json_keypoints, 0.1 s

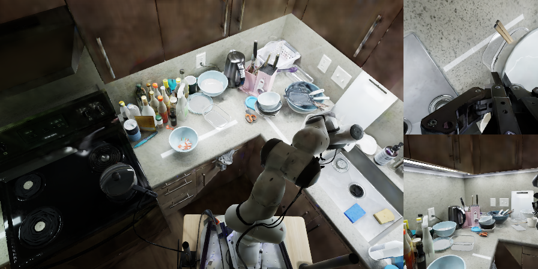R 495 -451 194, 42 2 -91, 91 3 42, 5. Camera -256 219 1456, 53 0 -85, 1 -100 0
{"arm": {"points": [445.2, -452.9, 303.0, 483.8, -451.4, 188.7, 506.6, -450.6, 199.2]}}

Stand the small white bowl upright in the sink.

{"arm": {"points": [420.7, -493.3, 288.1, 463.8, -488.1, 175.7, 482.2, -486.0, 184.7]}}
